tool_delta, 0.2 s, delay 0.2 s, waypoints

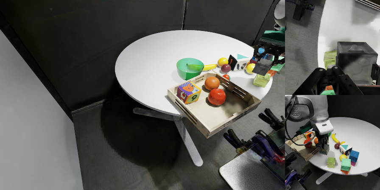R 533 418 561, 0 100 3, -73 -2 69, 48. Camera 554, -6 71 70, 100 8 0

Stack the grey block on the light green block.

R457478517503502485460
